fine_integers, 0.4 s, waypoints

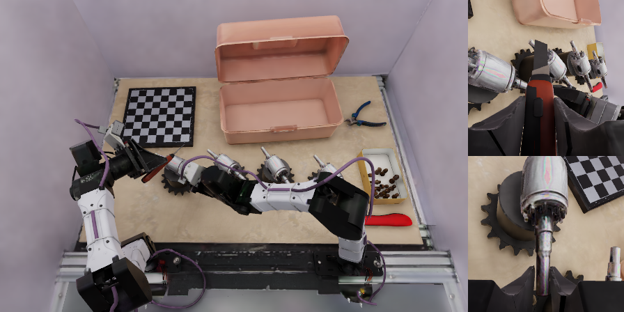R 244 149 97, 55 67 -49, 83 -43 35, 16. L 247 256 213, 69 -62 -38, -14 -63 76, 31. Camera -145 12 977, 47 3 -88, 2 -100 -3
24432,14930,9681,-20129,-15273,-14393,1588,24719,25618,21335,20720,2507,9159,3103

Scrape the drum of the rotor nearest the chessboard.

24431,14931,9681,-20143,-15269,-14400,0,24102,27463,17877,19492,7182,9702,0
